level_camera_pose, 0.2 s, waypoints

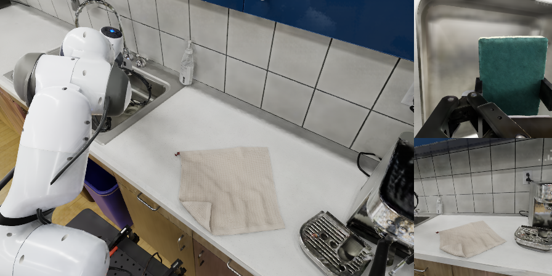R -438 735 969, -36 91 21, -78 -41 48, 66. Camera 832, 0 72 70, 100 0 0
R391684492464591521422459548066

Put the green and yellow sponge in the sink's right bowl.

R385694503456587523425450544025
